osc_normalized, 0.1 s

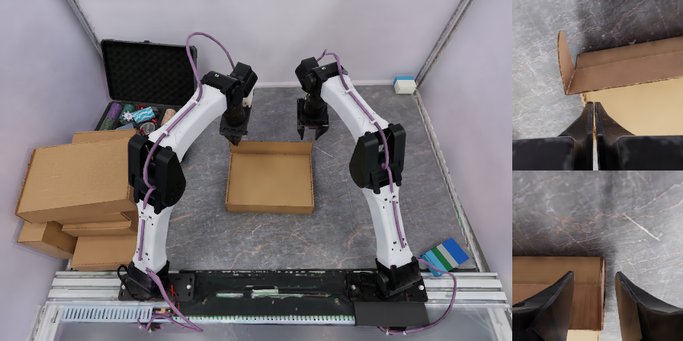R 446 -131 95, 18 0 -98, -3 -100 -1, 41. L 399 96 135, 27 -4 -96, -20 -98 -2, 0. Camera -110 12 852, 49 3 -87, 1 -100 -3

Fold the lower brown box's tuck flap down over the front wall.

[0.000, 0.000, 0.000, 0.000, 0.000, 0.000, 0.06, -0.063, -0.030, -0.039, -0.013, -0.027, -0.088, 1.00]
